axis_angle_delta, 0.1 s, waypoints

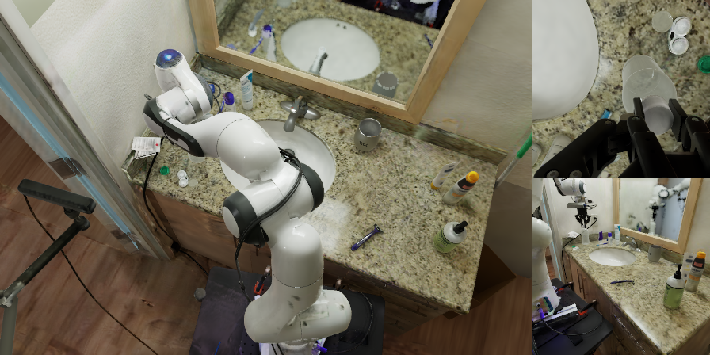R 512 414 190, 0 0 -100, -42 91 0, 29. Camera -188 40 1371, 44 8 -89, 18 -98 0

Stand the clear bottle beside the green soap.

position: 0.0 0.0 0.2; rotation: 0.68 0.04 0.73 0.5; gripper: 0.0
